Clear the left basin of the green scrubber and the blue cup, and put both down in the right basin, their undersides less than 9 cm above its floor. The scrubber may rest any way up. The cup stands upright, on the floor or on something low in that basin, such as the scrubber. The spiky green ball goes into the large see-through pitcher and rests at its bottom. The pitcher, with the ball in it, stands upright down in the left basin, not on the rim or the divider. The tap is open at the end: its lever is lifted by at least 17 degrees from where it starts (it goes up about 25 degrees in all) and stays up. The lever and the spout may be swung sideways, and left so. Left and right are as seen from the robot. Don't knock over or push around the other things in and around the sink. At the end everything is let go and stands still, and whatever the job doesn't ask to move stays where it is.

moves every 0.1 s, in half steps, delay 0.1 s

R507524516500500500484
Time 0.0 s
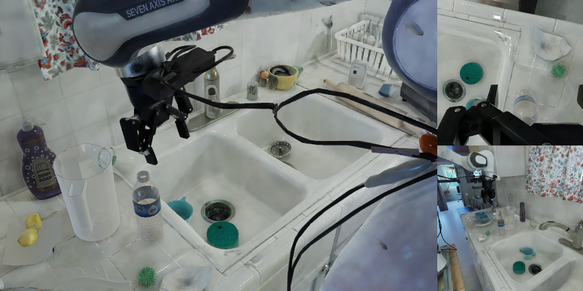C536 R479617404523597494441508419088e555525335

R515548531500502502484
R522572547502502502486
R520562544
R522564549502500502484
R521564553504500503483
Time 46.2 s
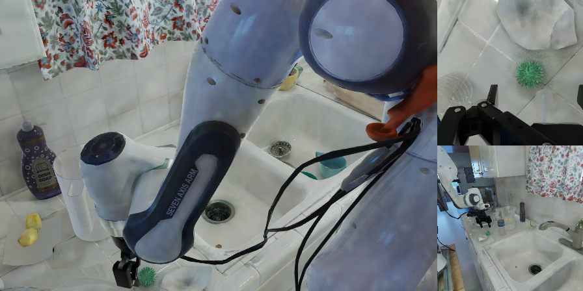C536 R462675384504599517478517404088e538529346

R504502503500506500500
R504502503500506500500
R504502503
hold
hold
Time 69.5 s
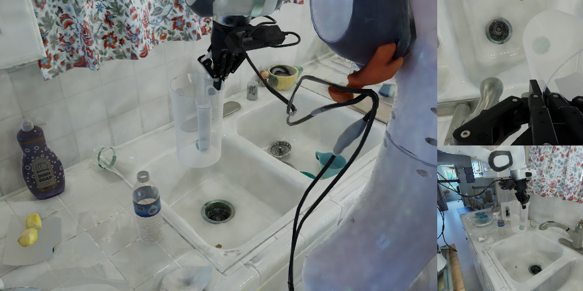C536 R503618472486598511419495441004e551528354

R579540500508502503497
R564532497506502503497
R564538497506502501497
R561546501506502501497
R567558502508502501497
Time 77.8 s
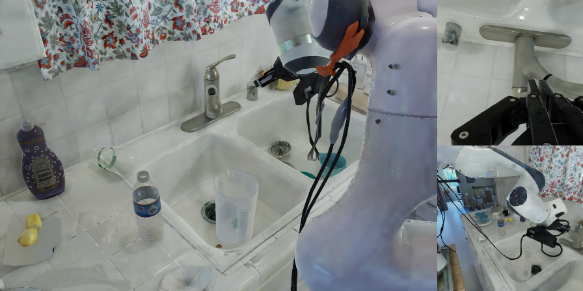C536 R529639526448562559432512428008e559545387

R474494597525492517500
R478500586520496514500
R478502575514498511500
R476502567512498510500
R477502561510498510500
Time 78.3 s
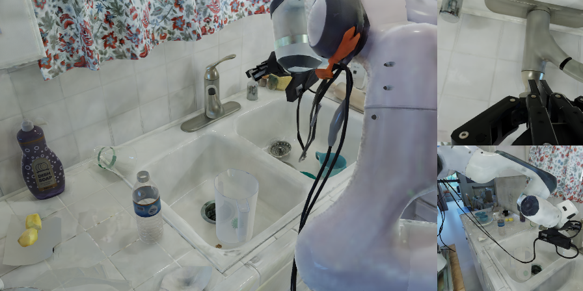C536 R524638537443553563433515427008e560552394

R480504553511498508500
R483506548509498506500
R486506544509498506500
R486508542507498505500
R489508541507498505500
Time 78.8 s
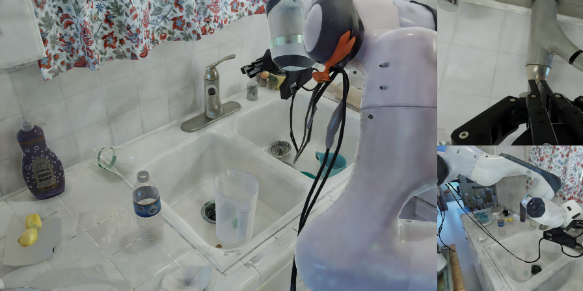C536 R521638542442550564434515427008e560556398

R489508539507498505500
R494510533505500505500
R497508528506500503500
R500508524
R500508522
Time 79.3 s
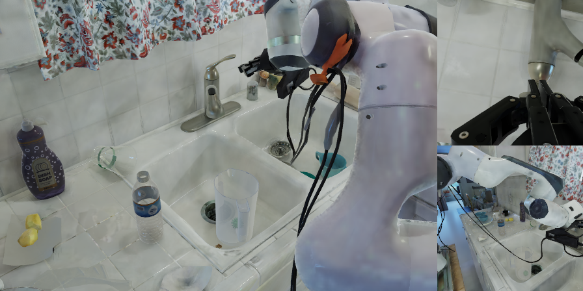C536 R519638544441549564434516427008e560558399

R502508521
R502508521
R501508518
R499506514
R499502508
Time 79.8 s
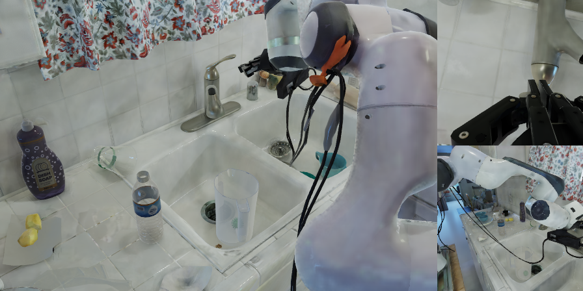C536 R519639546441548564434516427008e560560401

R499498504
R502494500
R502494498
R503496496
R503498494
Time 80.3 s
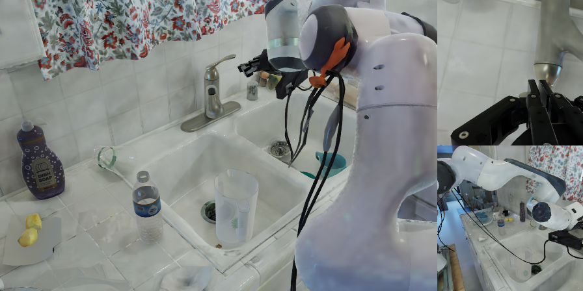C536 R519639547441547565433517427008e560561401

R501500494
R501500494
R499500494
R499500494
R499500494
R492488497
R484474499
R475464504
R470456507
R465456512
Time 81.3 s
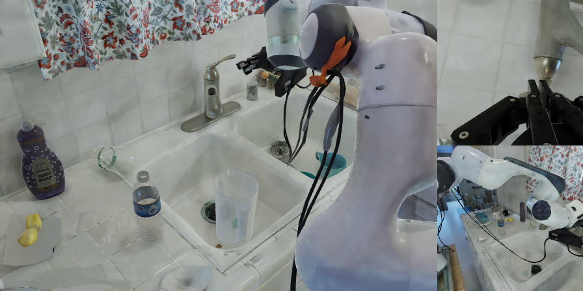C536 R517635547440546565434517427008e559560401

R465460516
R464466522
R461468525
R463472526
R465476524
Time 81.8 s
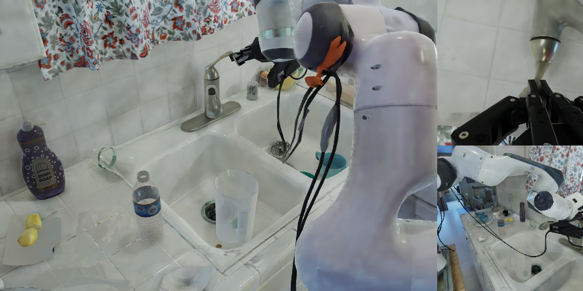C536 R511629549439547564434516426008e557560400

R471484523
R475488524
R475492524
R478494522
R482498523
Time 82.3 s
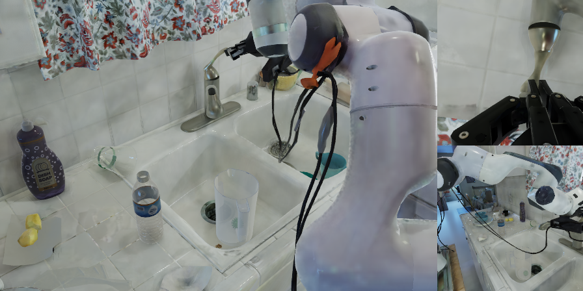C536 R508626550439547564434516426008e555560400

R486504520
R489508518
R491510519
R491510519
R491510517
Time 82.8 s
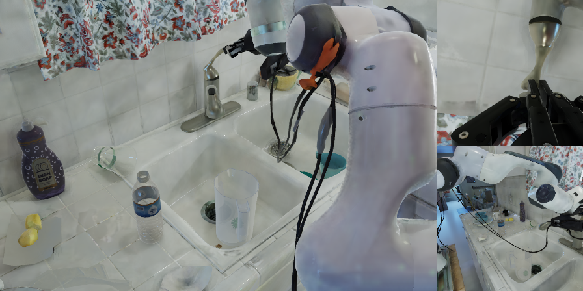C536 R507625551440547565434516427008e554560401

R492512513
R496514509
R499516508
R501516506
R503516507
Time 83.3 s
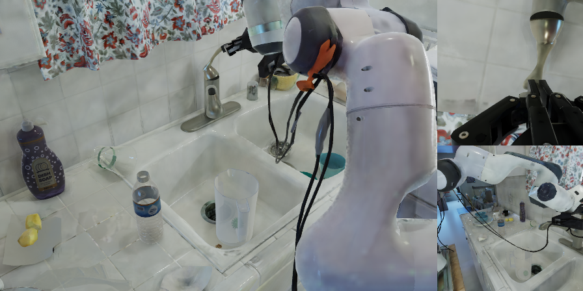C536 R506624552440547565434516427008e554561401

R503518507
R503518507
R503518507
R503518507
R503518507
R530516493
R557514480
R563514477
R575498467500500500539
R573480458500498500539
R562466450502496502537
R541464451502494502527
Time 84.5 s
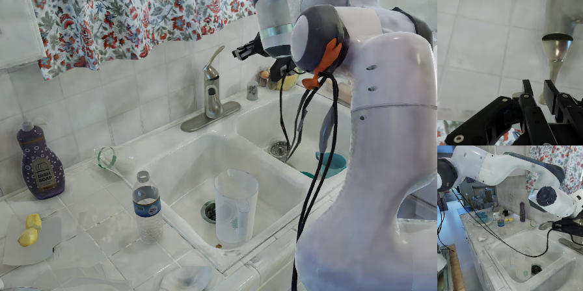C536 R518627551442548566432517429030e557560400

R532464449502494502540
R525468450500494502540
R523472451500494502539
R525474454500494502529
R524476456500494502520
